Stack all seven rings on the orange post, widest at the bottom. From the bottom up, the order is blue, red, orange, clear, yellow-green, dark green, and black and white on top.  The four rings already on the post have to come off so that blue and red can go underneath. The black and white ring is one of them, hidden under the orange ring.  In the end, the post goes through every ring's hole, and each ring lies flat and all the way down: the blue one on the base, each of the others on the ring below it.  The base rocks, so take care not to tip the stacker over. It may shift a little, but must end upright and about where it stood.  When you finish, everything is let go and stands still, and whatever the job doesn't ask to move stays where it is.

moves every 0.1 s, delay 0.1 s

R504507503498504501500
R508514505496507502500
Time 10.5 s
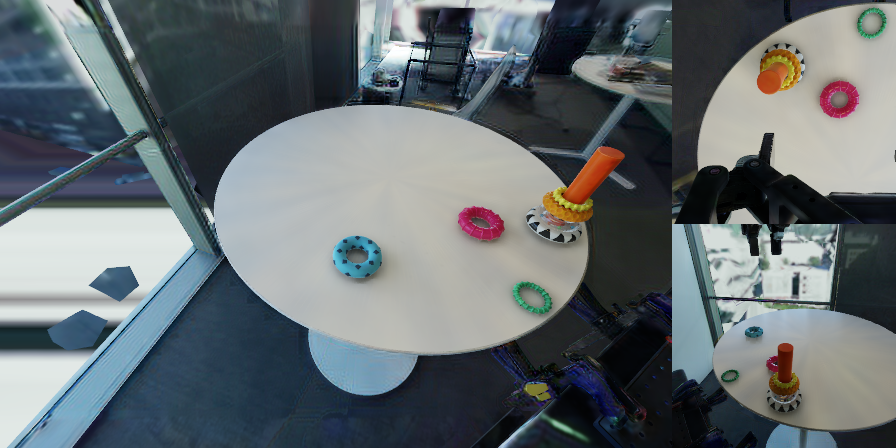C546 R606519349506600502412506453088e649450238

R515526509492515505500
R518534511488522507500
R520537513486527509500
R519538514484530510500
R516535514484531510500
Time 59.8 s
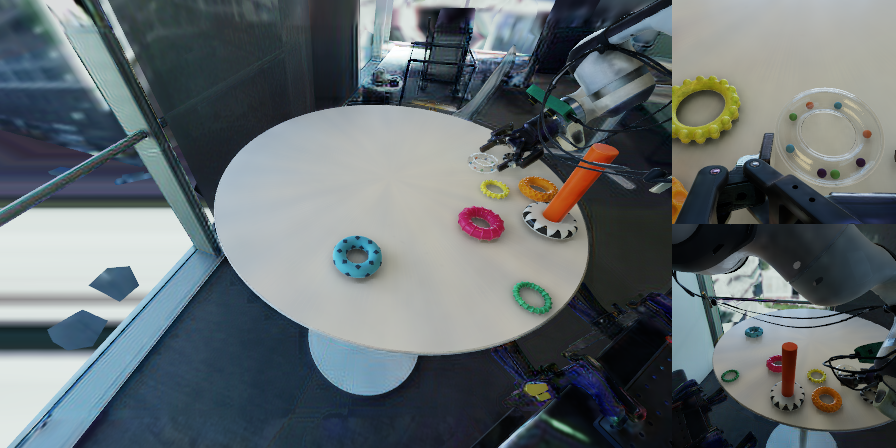C546 R607610418419558488484499599088e641503327

R460452471512487501500
R443449457518482501500
R435451449522480500500
R433460441526478500500
R436468436529476500500
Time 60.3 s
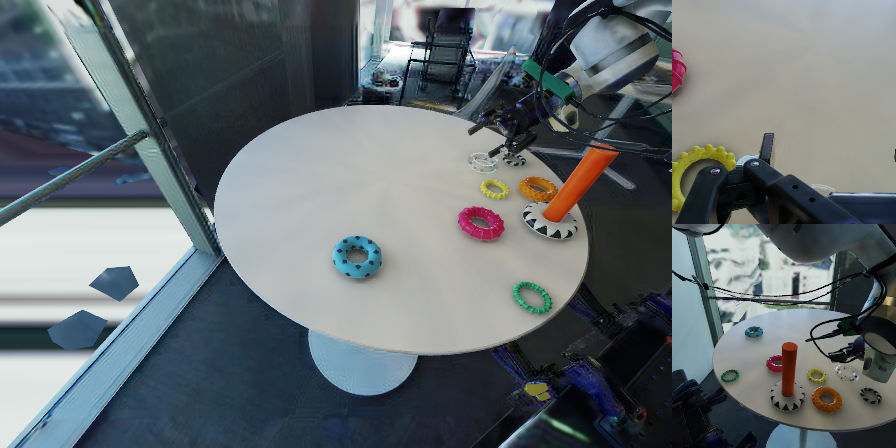C546 R585593409421559484466479592088e634488319

R442480432530475500500
R447488430531475500500
R453498430531475500500
R455503431531475501500
R457509431531476502500
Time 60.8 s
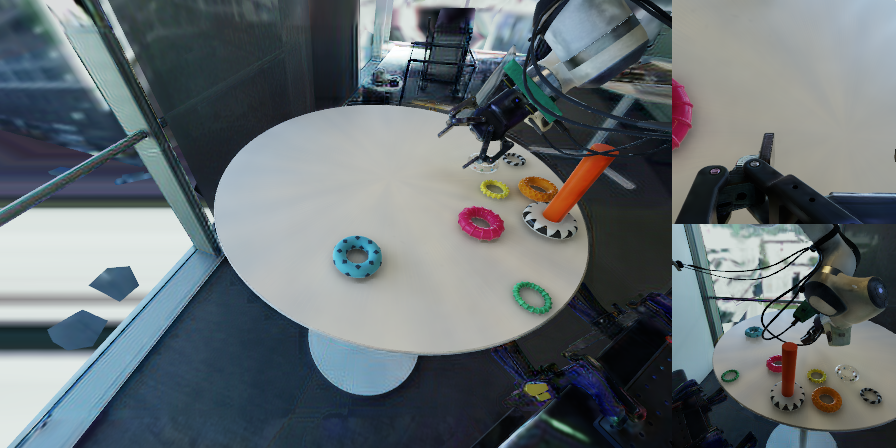C546 R561590385426565482440450563088e626472305

R458513432531476502500
R459517431531476502500
R458520430531476502500
R457519430530477502500
R456517431528478502500
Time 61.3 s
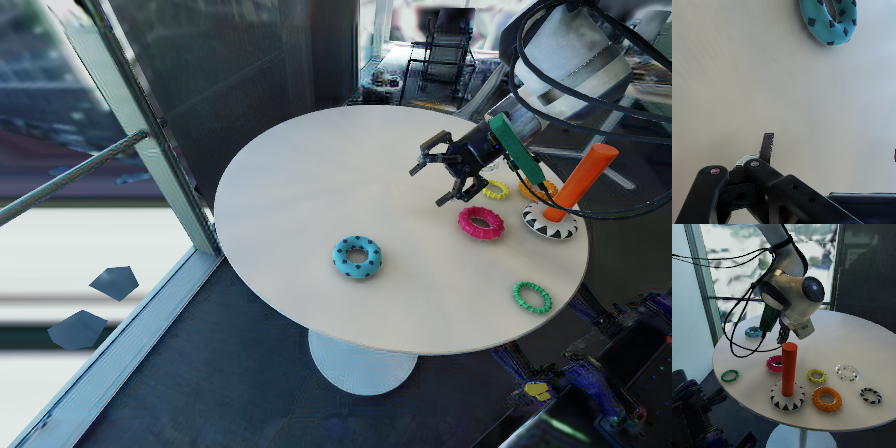C546 R542598359430570485429433521088e619466295

R459511439524481501500
R463505449520485501500
R472499465515489502500
R479496477511492502500
R490495491507495502500
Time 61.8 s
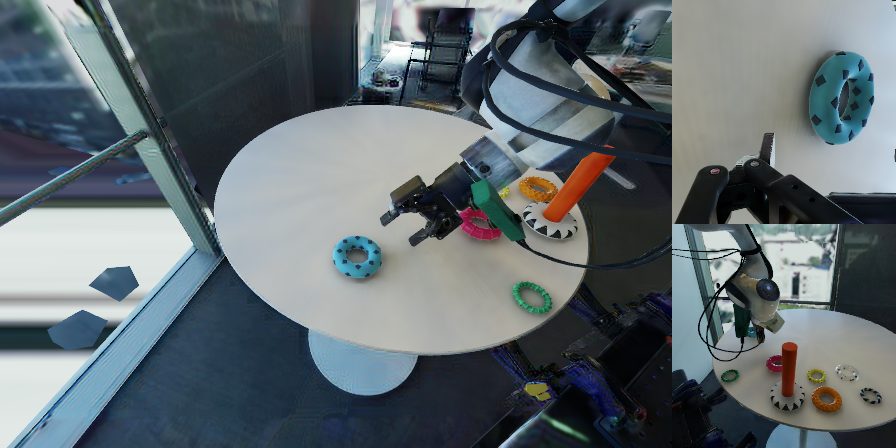C546 R527602337432573487428431493088e613464289

R496495500505498502500
R499495504504499502500
R499495505504499502500
R499495505503499502500
R499495505503499501500
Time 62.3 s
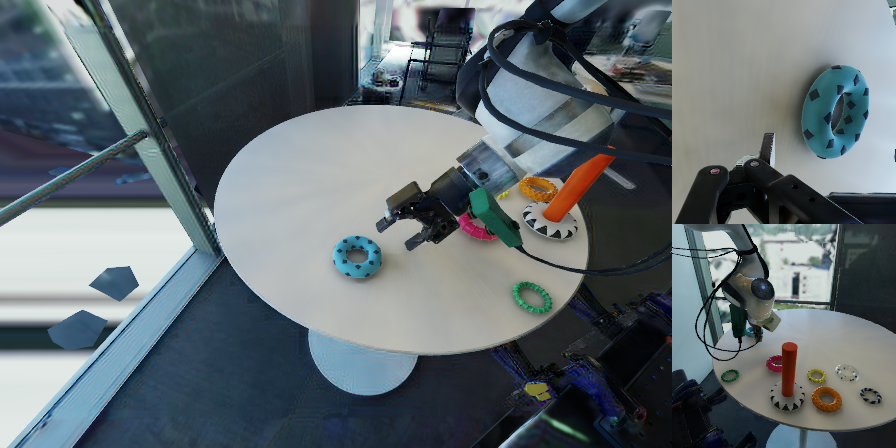C546 R526602336432572487428431491088e613464288

R499495504
R499496503
R499498502
hold
hold
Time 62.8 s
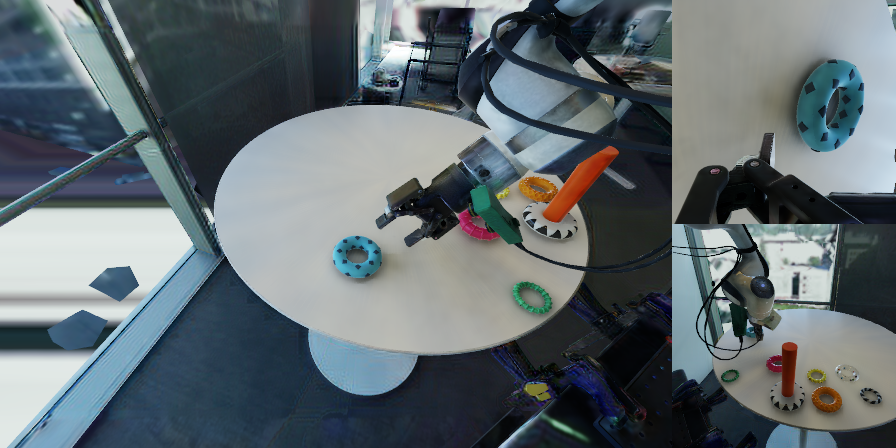C546 R526601338432572489429431489088e613464288

hold
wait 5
R494509499500500500460
R488517498500500500460
R484524497500500500460
R481528498500500500463
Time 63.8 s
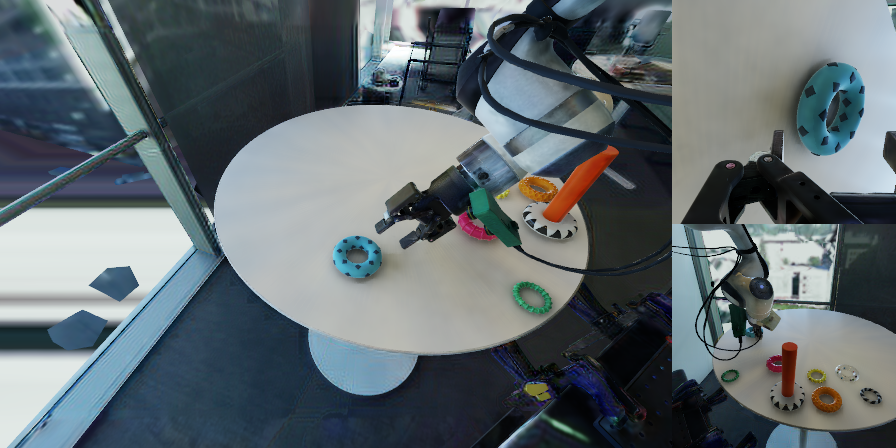C546 R525603336432572489429431489066e612465289

R483524501500500500473
R486519503500500500482
R489514505501500500491
R490511505
R491508505
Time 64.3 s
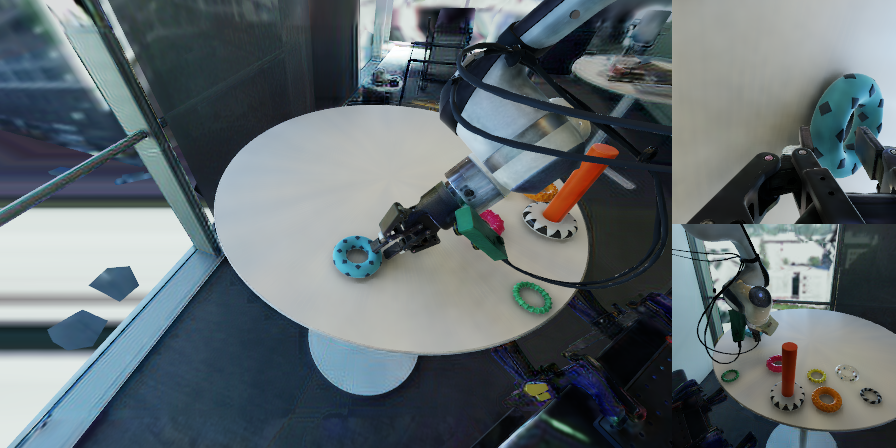C546 R522609335432572488429431489038e609468292

R492506504
R493505504
R493504504
R494504504
R495504503
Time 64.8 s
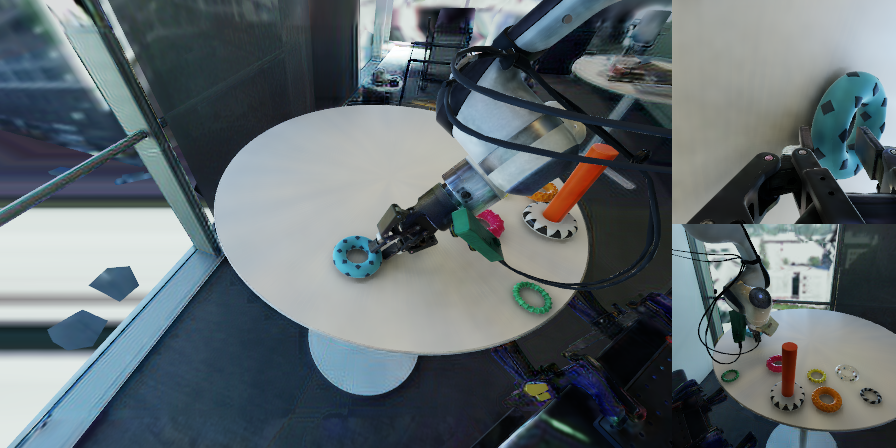C546 R521610335432572489429431489038e608469293

R497503502
R499502502
R500501502
R501501501
R502501501
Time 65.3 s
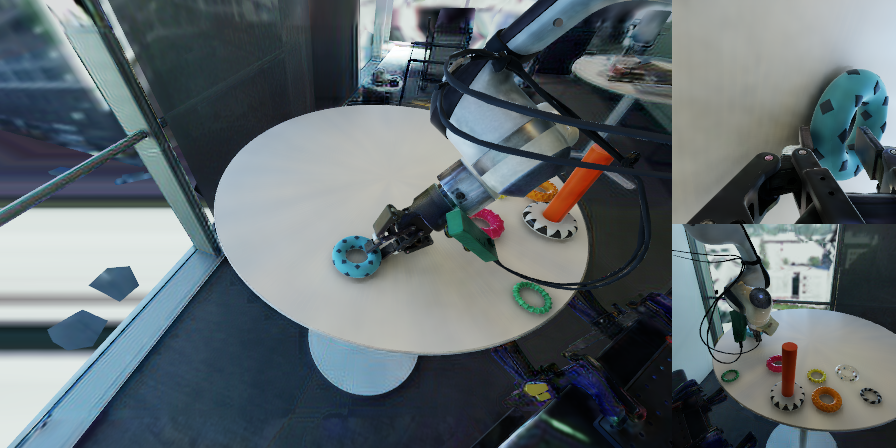C546 R520610336432572489429431489038e607470293

hold
hold
R502502500500500500473
R502504500500500500473
R501493499500500500477
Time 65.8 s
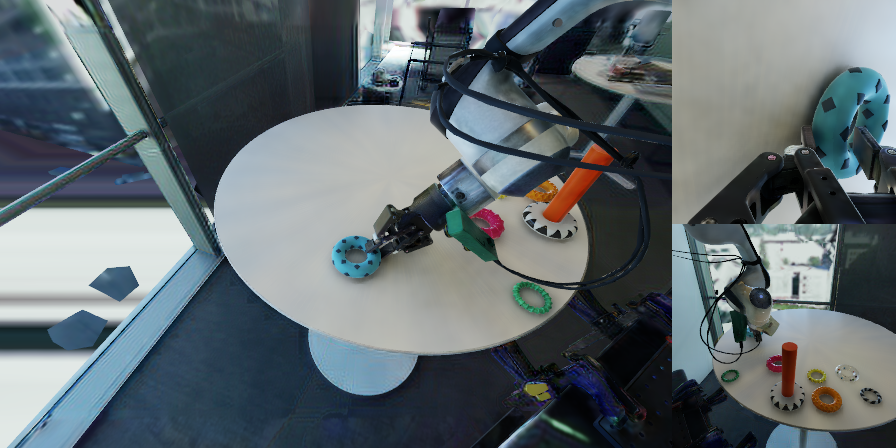C546 R520611336432572489429431489028e608470293

R500479497499500500484
R511471500499500500484
R524463502499500500484
R546454504
R564447504
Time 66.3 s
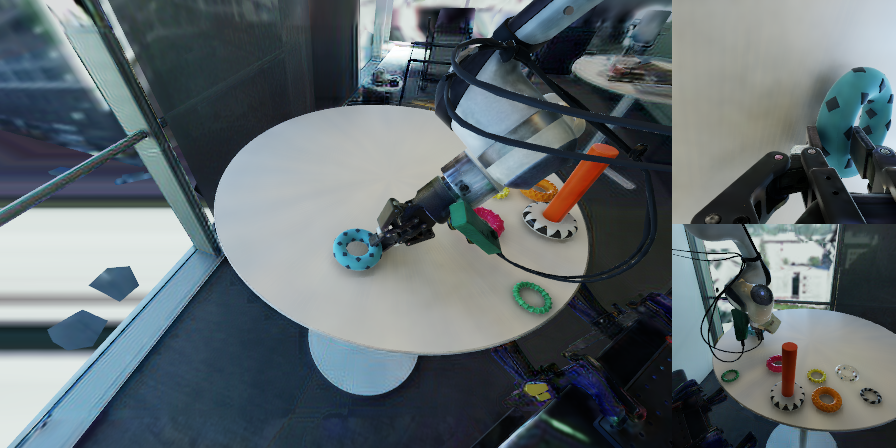C546 R524606340432573491428432487028e611467290

R577441503497499501490
R584438502496499501490
R585437499496499501490
R584438496496499501490
R582439495496499501490
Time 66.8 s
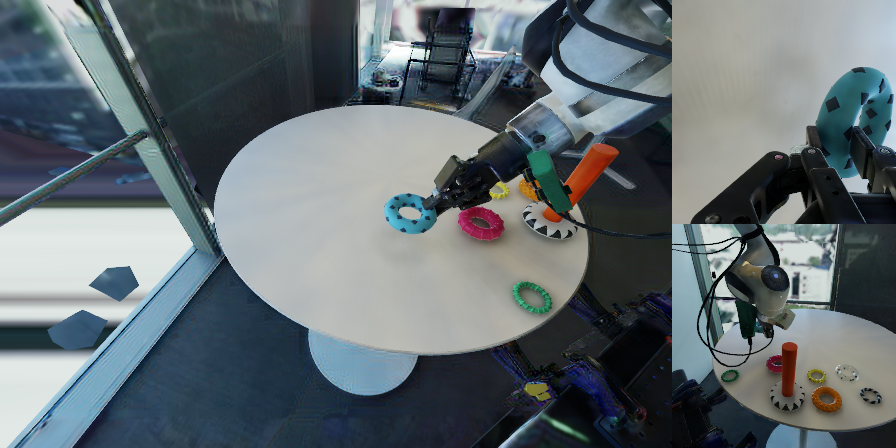C546 R552588349432573492428431487028e626456279

R580441495496499501490
R579443496496499500490
R579444497496499500490
R578446498496499499490
R578448499496499499490
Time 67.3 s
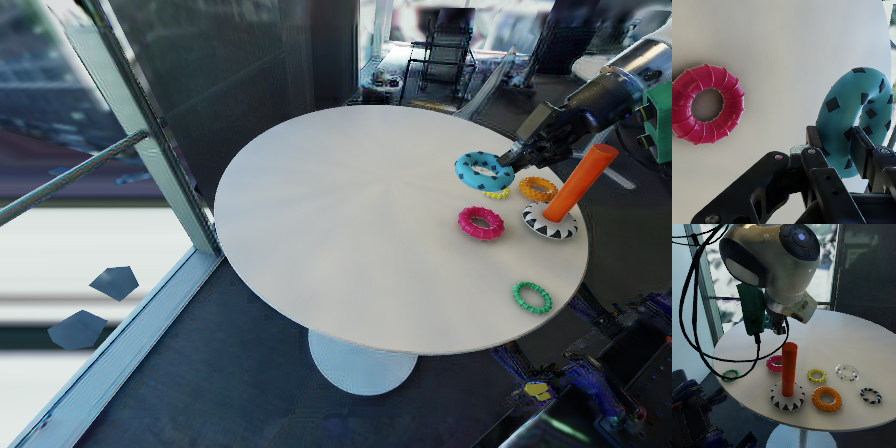C546 R582569355431572491429431486028e639450266

R578452502496499499490
R579456506496499499490
R581469508495499499490
R582481509495499499490
R573498507495498499490
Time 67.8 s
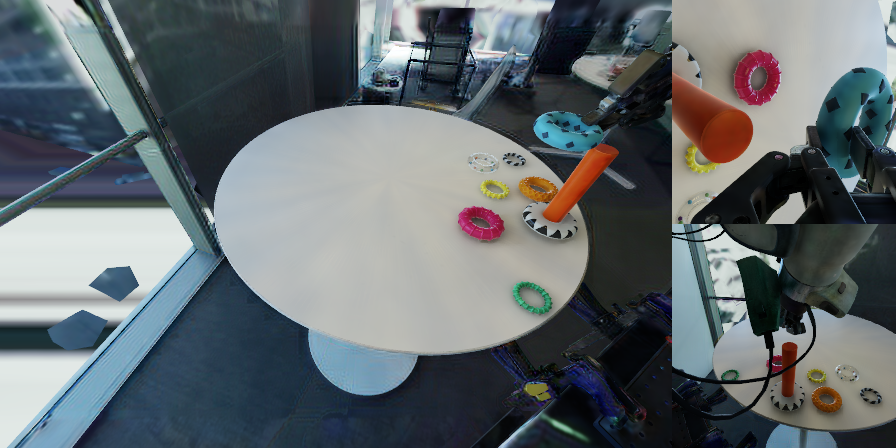C546 R613554361431572493429430487028e645450262

R563512505496497499490
R546517501495496499490
R532517498495496499490
R518510496495496499490
R509503494496496499490
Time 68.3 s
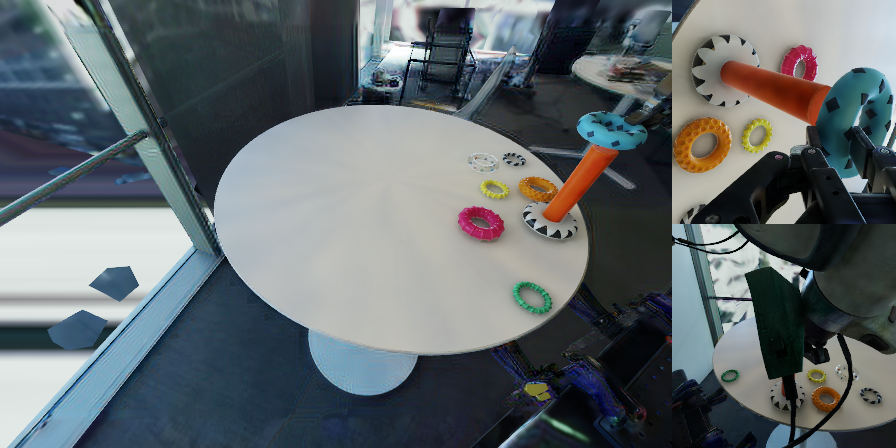C546 R630559365431572493429431488028e647451269

R505498492496496500490
R504495490497497500490
R504495489497497500490
R504495489497497500490
R503496491497498500490
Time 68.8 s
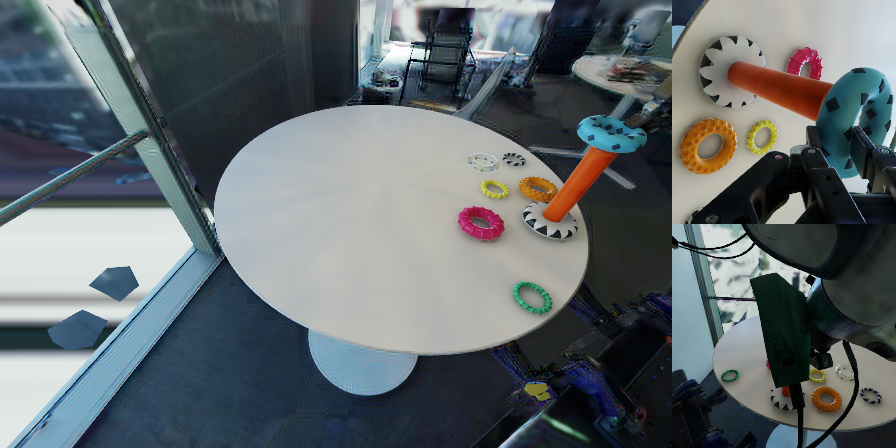C546 R631560364431572490429431487028e647451271

R501497494
R500498497
R498499498
R498499499
hold
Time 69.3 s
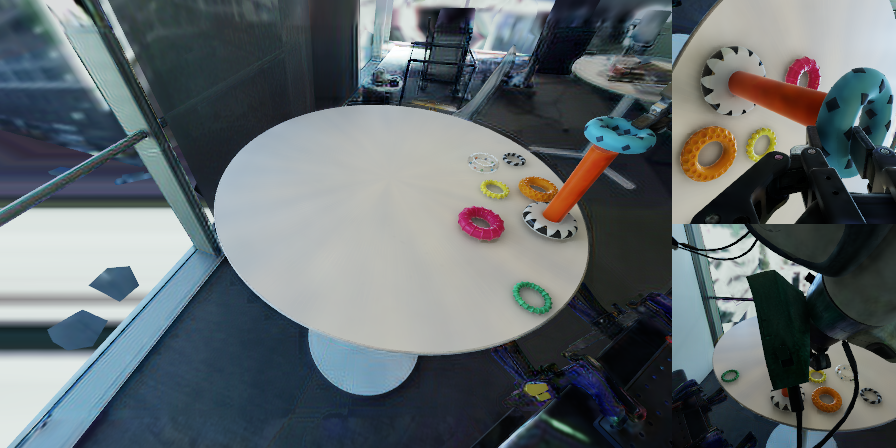C546 R632559363431572488430430487028e648451271

hold
hold
hold
hold
hold
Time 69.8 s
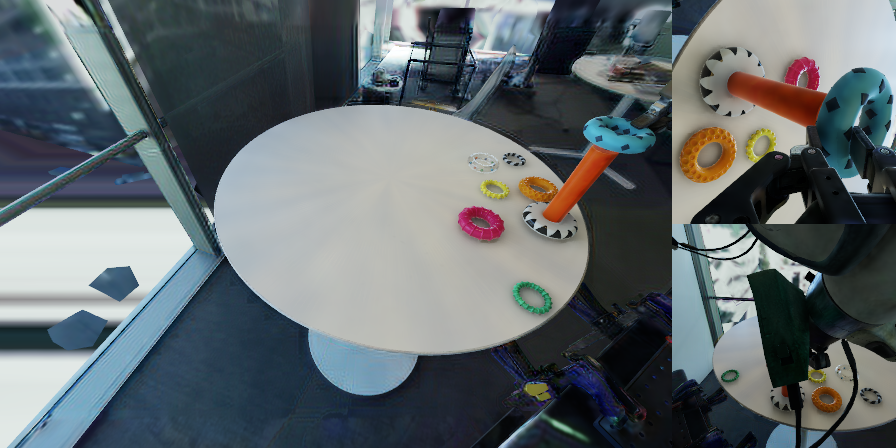C546 R632559363431572488429430488028e647451271

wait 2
R500503501
R501506502
R501511502
R501516502
R500524502
R500531503
R500544504
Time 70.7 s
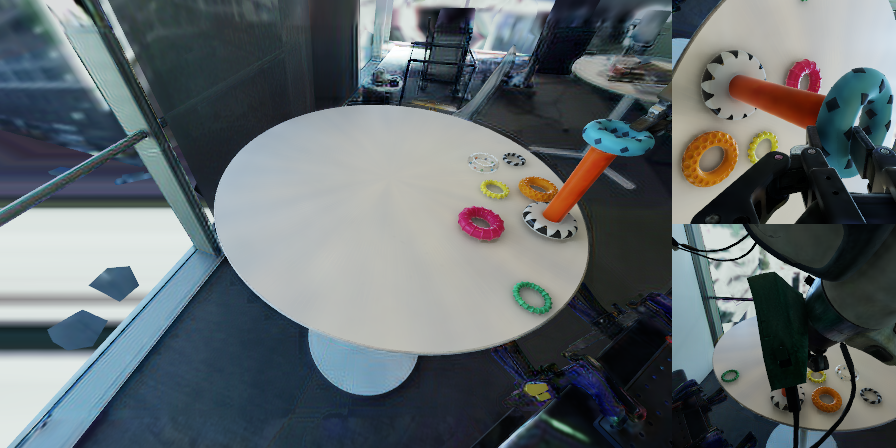C546 R632562362431572487429430490028e647452273

R499554505
R498561506
R497564505503500500490
R497565505503500500490
R497564505503500500490
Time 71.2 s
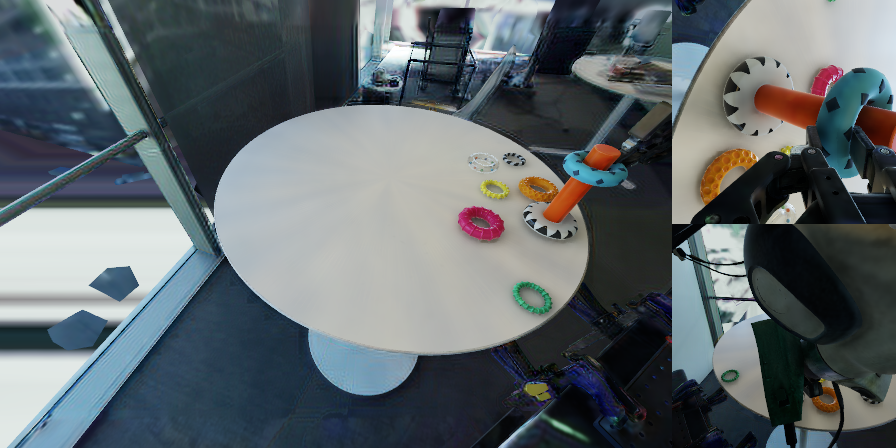C546 R631580361432572486429431490028e647455282

R498562505503501500490
R499559504503501500490
R500550504503501500490
R501541504503500500490
R501531505504500500490
